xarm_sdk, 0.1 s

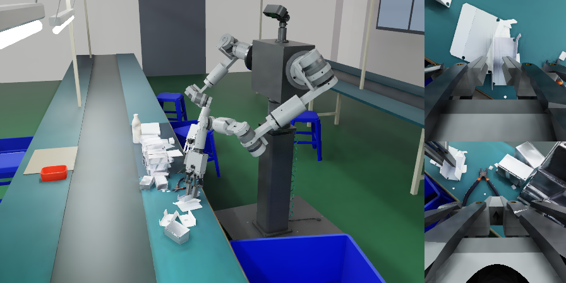R 401 -118 94, 47 33 -82, 58 -82 0, 0. L 450 115 31, 23 12 -97, 47 -88 0, 26. Camera 924 1745 915, -31 -89 -34, -94 33 0
right.set_servo_cartesian([401.0, -117.8, 94.1, 179.9, -35.0, 35.1])
right.set_gripper_position(0)
left.set_servo_cartesian([450.2, 114.8, 31.4, 179.9, -14.9, 28.3])
left.set_gripper_position(299)

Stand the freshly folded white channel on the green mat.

left.set_servo_cartesian([450.0, 114.9, 31.4, 179.8, -14.9, 28.7])
left.set_gripper_position(0)
